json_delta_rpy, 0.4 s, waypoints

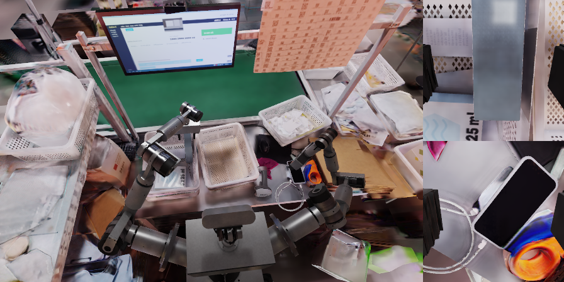R 344 -449 185, 20 3 -98, 60 -79 10, 72. L 524 142 286, 17 8 -98, 3 -100 -8, 72. Camera -182 48 1290, 55 -3 -84, -10 -99 -3

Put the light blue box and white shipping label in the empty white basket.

{"right": {"position": {"x": 0.3, "y": 0.0, "z": 0.0}}, "left": {"position": {"x": -2.9, "y": -6.0, "z": -50.1}, "rotation": {"roll": -0.4, "pitch": -0.4, "yaw": -0.8}}}
